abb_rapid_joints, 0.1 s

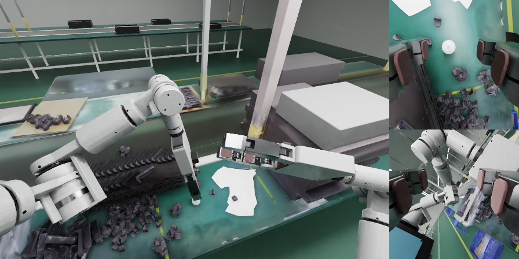R joints 116 -84 -68 -94 98 99 0, 419 -75 451, 18 98 10, 51 -1 -86, 101. L joints -147 -106 145 -72 -48 102 14, 523 -5 137, -1 -23 -97, -99 -10 3, 101. Torso joints 332. Base. Camera 58 1 789, 79 0 -61, 1 -100 1
T_ROB_R: MoveAbsJ [116.4,-83.5,-68.4,-94.0,97.7,99.4,0.5], vmax, fine, tool0;
T_ROB_R: g_MoveTo 101.0;
T_ROB_L: MoveAbsJ [-147.4,-105.5,145.1,-71.7,-48.1,102.0,14.1], vmax, fine, tool0;
T_ROB_L: g_MoveTo 100.7;
Set_torso [332.1];
Set_base [0.0,0.0,0.0];

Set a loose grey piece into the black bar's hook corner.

T_ROB_L: MoveAbsJ [-145.9,-105.5,145.2,-73.8,-46.6,104.1,7.6], vmax, fine, tool0;
T_ROB_L: g_MoveTo 100.5;
